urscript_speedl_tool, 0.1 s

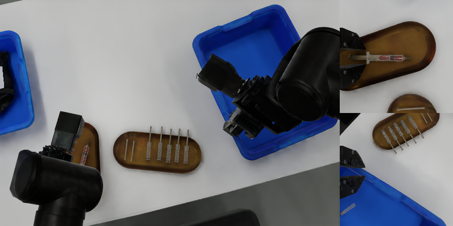R 136 904 155, -13 99 4, 57 4 82, 14. L -217 1002 34, 0 100 0, 97 0 -23, 26. Camera 1021, 0 98 19, 100 0 0

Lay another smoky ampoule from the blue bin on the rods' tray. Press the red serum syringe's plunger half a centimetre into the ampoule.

speedl(in_tool([-0.128, 0.093, -0.002, -0.01, -0.22, -0.55]), a=5) # right
rq_move(204) # right
speedl(in_tool([0.001, 0.004, 0.000, 0.00, 0.00, 0.00]), a=5) # left
rq_move(189) # left
